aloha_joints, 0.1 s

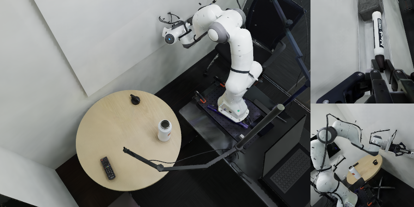R joints 1 27 -2 -117 -90 136 0, 658 -134 254, 41 -71 -57, -81 1 -59, 17. Camera -226 870 1582, 35 -30 -89, -65 -76 0
[0.026, 0.478, -0.035, -2.039, -1.566, 2.373, -0.001, 0.19]

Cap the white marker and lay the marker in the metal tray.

[0.011, 0.520, -0.012, -2.004, -1.610, 2.371, 0.040, 0.00]
